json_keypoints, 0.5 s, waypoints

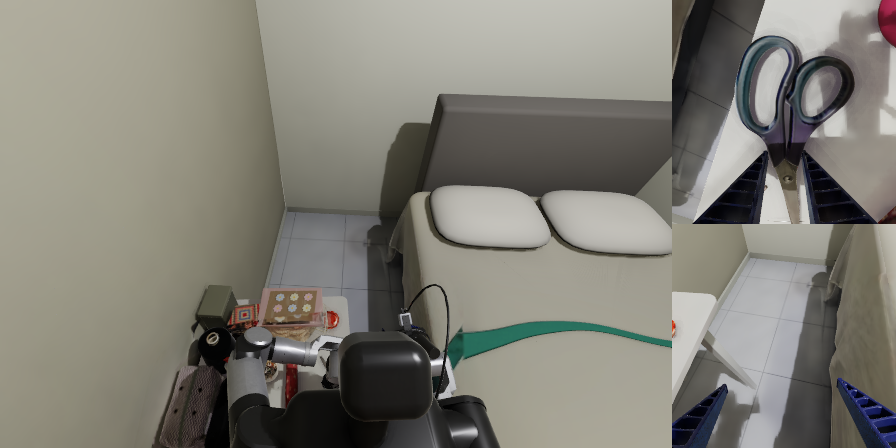R 430 -204 98, 79 15 -60, 17 -98 -3, 103. L 258 34 15, 0 -1 -100, -43 90 -1, 34. Camera -112 68 1260, 69 -4 -72, -5 -100 1
{"right": {"points": [336.1, -222.5, 169.5, 419.9, -143.2, 99.5, 441.0, -264.7, 95.8]}, "left": {"points": [257.6, 35.1, 134.8, 246.5, 58.4, 14.6, 269.6, 10.1, 15.0]}}

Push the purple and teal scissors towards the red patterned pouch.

{"left": {"points": [257.0, 48.1, 165.4, 253.0, 56.3, 45.3, 261.7, 38.3, 45.5]}}
